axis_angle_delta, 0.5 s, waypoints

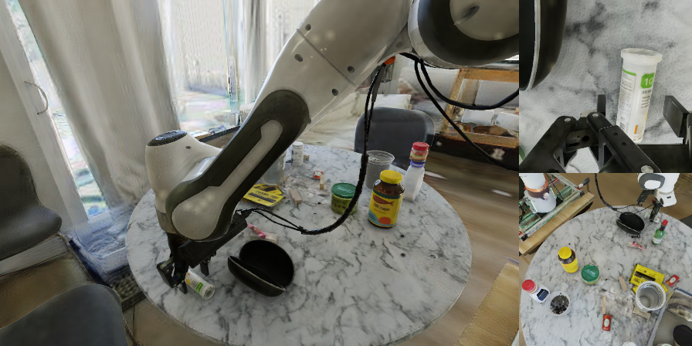R 566 364 22, 1 0 -100, -23 97 -1, 60. Camera 109 512 520, 71 -54 -45, -61 -79 -3

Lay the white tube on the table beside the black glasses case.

position: -0.5 -0.2 10.8; rotation: -0.02 1.00 -0.06 0.6; gripper: 8.8
